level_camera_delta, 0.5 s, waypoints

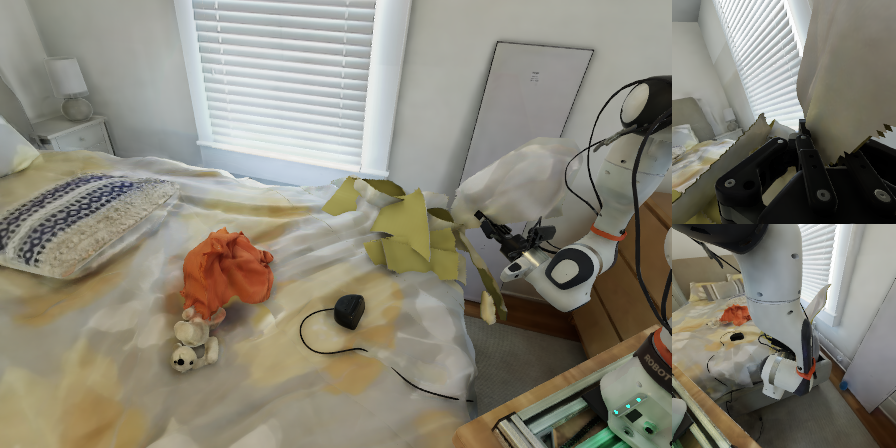R 464 563 910, -52 -28 81, 74 32 58, 16. Camera 712, 2 56 83, 100 -4 0

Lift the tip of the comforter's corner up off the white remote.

R497506495508497494484
